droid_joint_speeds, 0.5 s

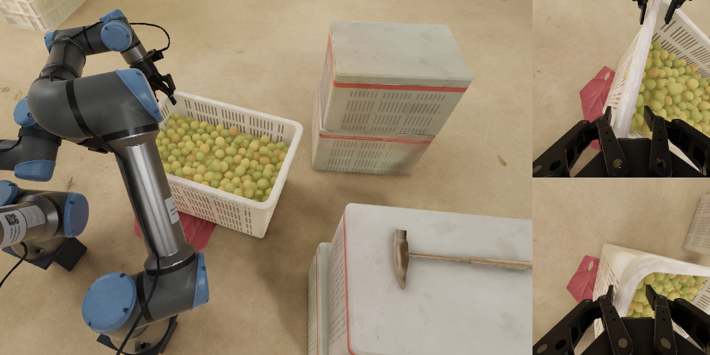R joints -50 -135 -56 -102 75 26, 567 205 279, -1 -46 -89, 50 -77 40, 56. L joints -74 -51 -158 -37 70 -13, 344 154 284, 51 -11 -86, 51 -76 40, 56. Camera 42 -585 1073, 48 32 -82, 56 -83 0

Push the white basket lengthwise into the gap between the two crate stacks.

[0.00, -0.01, 0.01, -0.02, -0.02, -0.02, 0.36, -0.11, -0.13, 0.01, 0.15, 0.05, -0.11, 0.36]
